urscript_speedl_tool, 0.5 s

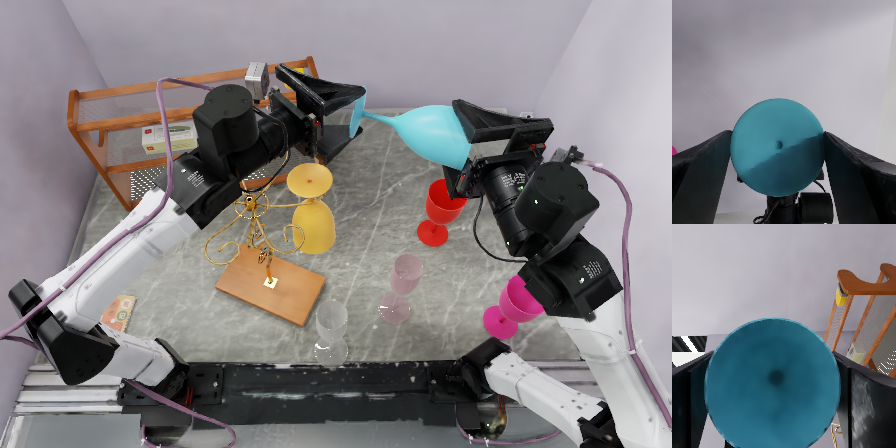R 180 479 444, -16 0 99, 1 100 1, 88. L 31 480 482, 75 0 67, 0 -100 0, 75. Camera 949, 1 86 51, 100 -2 0

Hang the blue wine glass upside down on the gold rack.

speedl(in_tool([0.057, 0.016, -0.034, -0.04, -0.01, -0.04]), a=5) # right
rq_move(0) # right
speedl(in_tool([0.001, -0.005, 0.003, 0.01, 0.00, -0.01]), a=5) # left
rq_move(81) # left
